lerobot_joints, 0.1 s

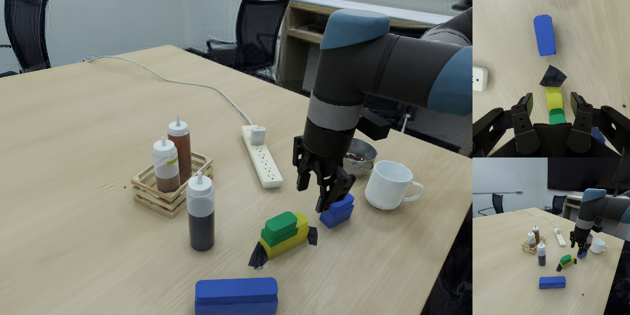R joints -163 -75 120 -135 -90 121, 423 273 111, 0 0 -100, -97 23 0, 53. Camera 194 640 473, 64 -51 -58, -60 -80 4
{"j1.pos": -162.5, "j2.pos": -75.3, "j3.pos": 120.4, "j4.pos": -135.1, "j5.pos": -90.2, "j6.pos": 121.0, "grip.pos": 62}

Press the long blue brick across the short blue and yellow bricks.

{"j1.pos": -154.8, "j2.pos": -70.6, "j3.pos": 114.0, "j4.pos": -133.4, "j5.pos": -90.0, "j6.pos": 136.1, "grip.pos": 62}
